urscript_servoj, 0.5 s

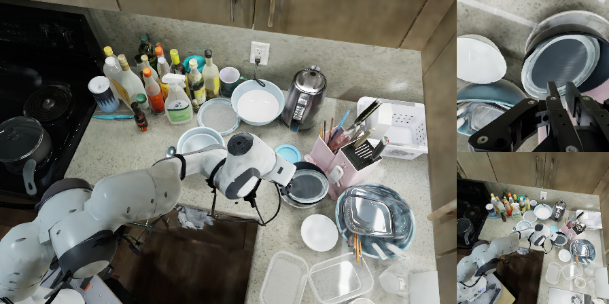R joints -17 40 -4 -83 -17 150 34, 775 -313 182, 36 -34 -87, 64 77 -4, 16. Camera 325 -451 1223, 34 31 -89, 66 -75 -1
servoj([-0.2933, 0.6929, -0.0774, -1.4515, -0.2924, 2.6224, 0.5923])
rq_move(210)

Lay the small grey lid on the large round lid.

servoj([-0.4043, 0.9246, -0.0023, -1.0833, -0.2554, 2.5204, 0.3433])
rq_move(209)
